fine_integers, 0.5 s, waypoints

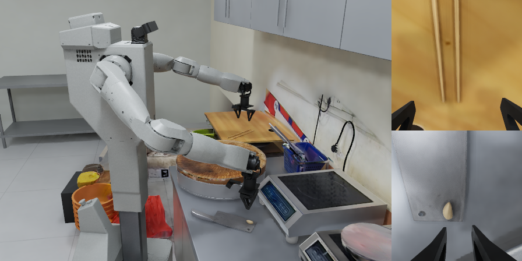R 635 -297 82, 0 0 -100, 33 94 0, 27. L 617 593 201, 0 -3 -100, -76 65 -2, 89. Camera 563 -1684 935, -11 93 -34, 99 12 0
63537,-29693,8198,-5221,-30966,34,2683,61735,59255,20125,13101,-28362,423,8899

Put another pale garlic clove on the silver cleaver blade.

57939,-20368,14637,-3720,-31170,95,2826,61747,59263,20155,13090,-28368,406,9000
